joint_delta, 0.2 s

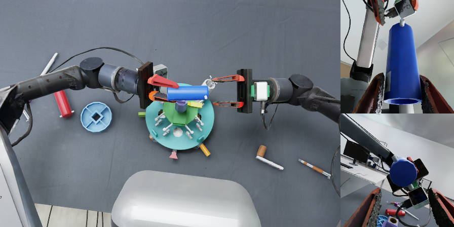R joints 22 140 -88 103 -57 -139, 418 -66 316, -22 93 29, 93 12 34, 47. L joints -24 141 -82 -103 52 -10, 393 41 342, -25 -92 28, 64 6 76, 34. Camera 159 23 1027, 26 3 -96, 10 -99 0

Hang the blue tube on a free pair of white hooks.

R498480513484508559501 L489495509494495495487
